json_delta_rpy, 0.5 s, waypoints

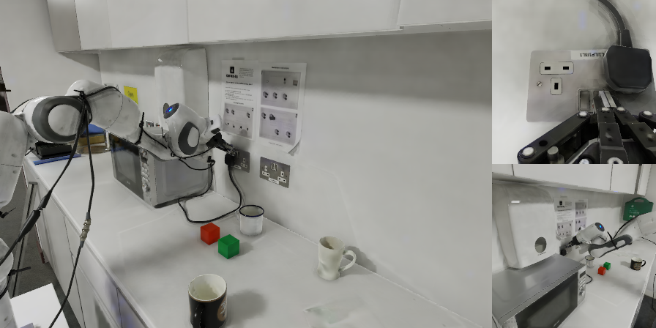R 841 138 236, 81 3 -58, -2 100 1, 0. Camera 84 -779 578, 64 70 -31, 74 -67 2

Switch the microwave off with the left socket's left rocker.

{"arm": {"position": {"x": -16.5, "y": -5.2, "z": -3.2}, "rotation": {"roll": -0.3, "pitch": -0.1, "yaw": 0.2}}}
